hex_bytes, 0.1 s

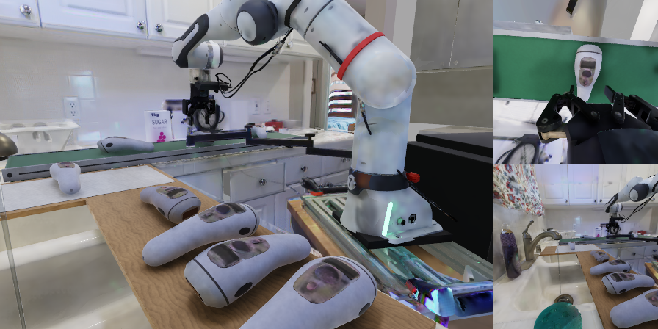R -201 108 1235, -6 100 8, -77 0 -64, 76. Camera 237, 0 22 97, 100 0 0

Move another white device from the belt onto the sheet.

7F37E17FF7FA80B83022F
